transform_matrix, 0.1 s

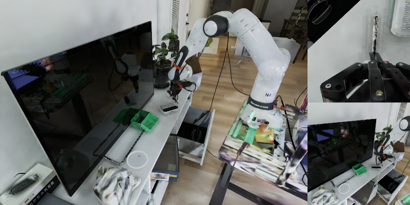R 579 -108 543, 4 0 -100, 46 89 2, 6. Camera 12 960 1301, 49 -67 -56, -81 -58 0
matrix: -0.886 0.462 0.036 0.579 0.463 0.887 0.002 -0.108 -0.031 0.018 -0.999 0.543; gripper: 0.006

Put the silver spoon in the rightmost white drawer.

matrix: -0.763 0.647 0.006 0.549 0.647 0.763 -0.003 -0.075 -0.006 0.002 -1.000 0.567; gripper: 0.000
